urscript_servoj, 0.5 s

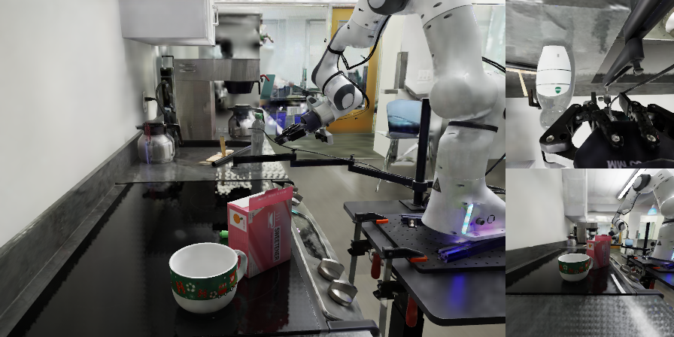R joints -58 25 -12 -121 88 117 -140, 385 -491 138, 87 10 -49, -10 99 2, 44. Camera 581 823 424, -7 -96 -29, -100 7 0
servoj([-1.0045, 0.4374, -0.2111, -2.1122, 1.5300, 2.0501, -2.4420])
rq_move(127)

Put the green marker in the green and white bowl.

servoj([-0.8151, 0.1620, -0.1852, -2.3946, 1.4147, 2.3798, -2.2260])
